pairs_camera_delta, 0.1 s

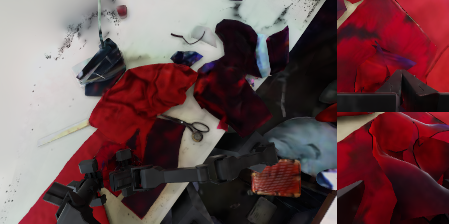R -217 261 777, -63 14 76, -17 -98 4, 86. L -285 253 721, -3 -23 97, -13 -97 -23, 0. Camera 836, 0 -15 -99

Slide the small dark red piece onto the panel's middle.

R: position x=+0 y=+0 z=+0 rotation rx=+0.1 ry=+0.0 rz=+0.0 | L: position x=+0 y=+4 z=+3 rotation rx=+0.5 ry=+1.3 rz=+0.2
